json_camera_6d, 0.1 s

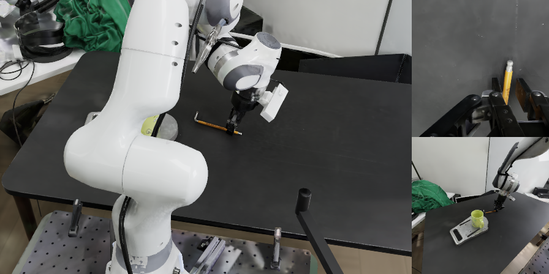R 78 -25 1552, -23 64 73, -40 62 -67, 24. Camera 1045, 0 -74 -68
{"arm": {"position": [0.078, -0.025, 1.552], "rotation": [0.885, 0.452, -0.113, -0.403, 0.621, -0.672], "gripper": 0.024}}

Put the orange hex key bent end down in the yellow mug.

{"arm": {"position": [0.078, -0.025, 1.552], "rotation": [0.885, 0.452, -0.114, -0.403, 0.620, -0.673], "gripper": 0.032}}
